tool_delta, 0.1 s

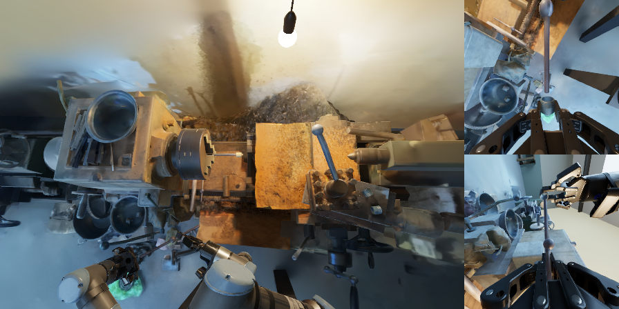R -333 927 -111, -91 4 42, 1 -100 10, 12. L -513 909 -209, -3 100 -1, 46 0 -89, 29. Camera 1050, -13 97 23, 99 13 0

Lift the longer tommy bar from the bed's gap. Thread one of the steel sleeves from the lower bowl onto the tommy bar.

R500500500500500500488 L511498498500500500471
